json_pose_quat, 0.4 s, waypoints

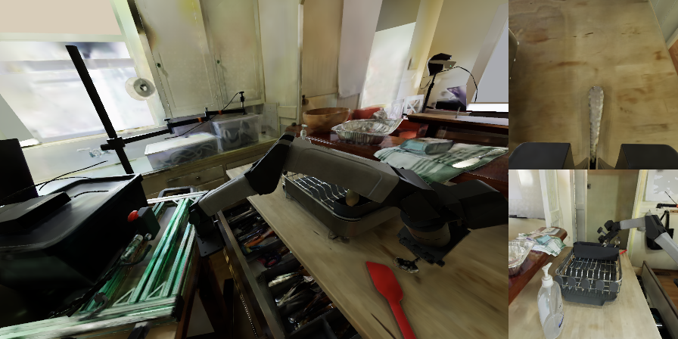R 444 -399 49, 66 -6 -75, -11 -99 -2, 9. Camera 3 -467 452, 37 82 -43, 89 -45 -11
{"arm": {"position": [0.444, -0.399, 0.049], "rotation": [0.010, 0.932, -0.056, 0.357], "gripper": 0.009}}

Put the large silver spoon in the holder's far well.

{"arm": {"position": [0.450, -0.399, 0.131], "rotation": [0.109, 0.931, 0.064, 0.342], "gripper": 0.000}}
